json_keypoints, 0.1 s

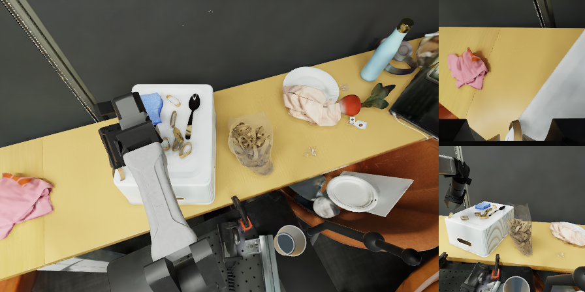R 449 223 213, 32 64 -70, 47 -75 -47, 29. Camera 150 0 827, 45 -7 -89, -15 -99 0
{"arm": {"points": [410.3, 146.1, 297.3, 437.2, 241.1, 224.8, 460.4, 204.4, 202.0]}}

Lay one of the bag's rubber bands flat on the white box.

{"arm": {"points": [409.3, 152.3, 272.1, 435.7, 245.2, 196.7, 456.4, 207.7, 173.5]}}
